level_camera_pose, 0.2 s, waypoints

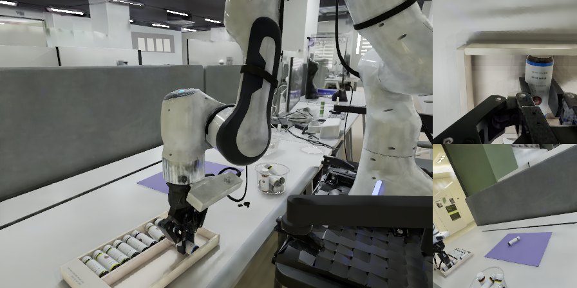R -68 398 534, 0 100 0, -63 0 -78, 23. Camera 417, 0 28 96, 100 0 0
R483599383500600500437500422023

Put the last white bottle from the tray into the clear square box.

R483595383500600500437500422000
